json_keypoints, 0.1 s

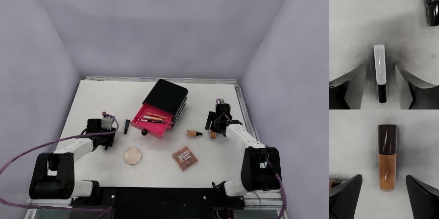R 351 -307 69, 55 -15 -82, -26 -97 0, 65. L 293 290 18, 55 -14 -82, -23 -97 1, 47. Camera -99 0 938, 55 -2 -84, 0 -100 3
{"right": {"points": [285.8, -289.3, 167.4, 362.5, -266.2, 68.4, 340.2, -348.7, 68.8]}, "left": {"points": [226.8, 306.2, 116.8, 285.5, 257.4, 18.4, 300.7, 322.3, 17.8]}}

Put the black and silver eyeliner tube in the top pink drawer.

{"right": {"points": [285.9, -289.2, 167.6, 362.7, -265.7, 68.5, 340.3, -348.8, 68.9]}, "left": {"points": [226.4, 306.2, 113.1, 285.6, 257.6, 14.7, 300.2, 323.8, 14.2]}}
